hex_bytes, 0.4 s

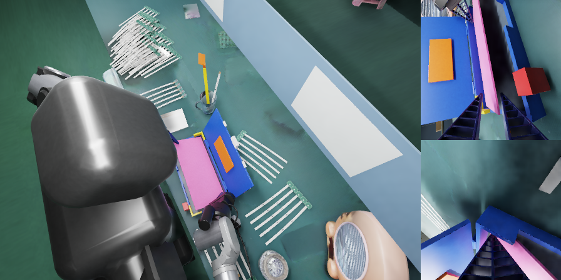R 54 946 174, 19 82 54, -75 48 -45, 0. L -164 905 398, 79 47 -39, -53 85 -4, 30. Camera 969, 0 91 42, 100 0 0

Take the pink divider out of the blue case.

800800800800800800FFF7FB7FD818800800800B53
